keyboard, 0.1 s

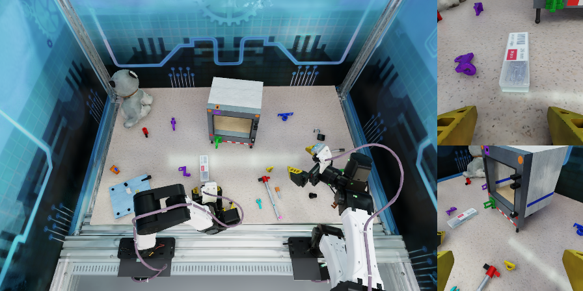R 260 760 396, -66 31 68, 72 -1 70, 93. L -65 958 370, -18 38 91, 98 11 15, 61. Camera 984, -1 86 51, 100 1 0

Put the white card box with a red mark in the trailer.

-
